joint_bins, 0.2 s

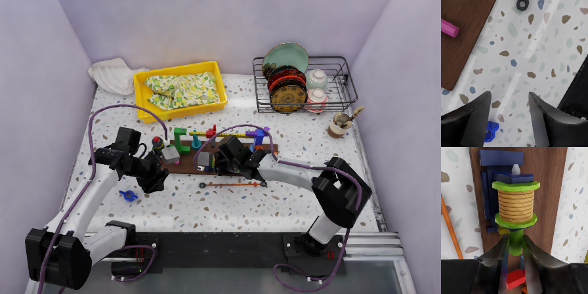R joints 50 95 55 -14 5 -45, 281 -30 61, 44 39 -81, 89 -4 46, 15. L joints -11 62 46 -55 30 45, 187 203 115, 18 -54 -82, -89 -45 10, 47. Camera -159 8 966, 49 -1 -87, 0 -100 1

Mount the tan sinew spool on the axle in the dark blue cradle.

128 128 128 128 128 128 0 127 142 136 122 124 159 140
